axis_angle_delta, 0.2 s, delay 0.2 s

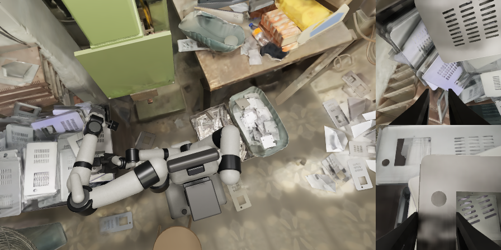R 140 460 107, 1 84 -55, 100 -6 -7, 39. L 359 418 212, 26 42 -87, -86 51 -1, 19. Camera -88 42 1302, 27 -7 -96, -26 -97 0

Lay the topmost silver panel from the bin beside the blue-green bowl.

right position: -0.1 -2.7 -0.6; rotation: 0.39 -0.89 0.25 3.8; gripper: 0.0
left position: 0.0 0.0 0.0; gripper: 2.0
